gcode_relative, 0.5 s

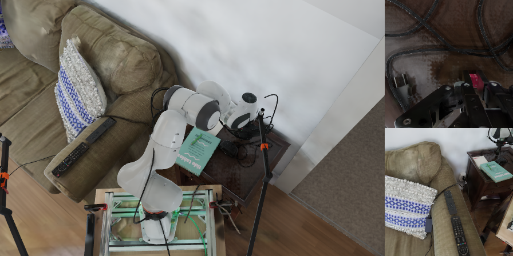R 390 -428 14, -12 -3 -99, -22 98 0, 14. Camera -345 -155 1596, 45 0 -89, -2 -100 -1

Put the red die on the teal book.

G91 G1 X3.7 Y11.6 Z47.7 A0.0 B0.1 C0.0 S0.4
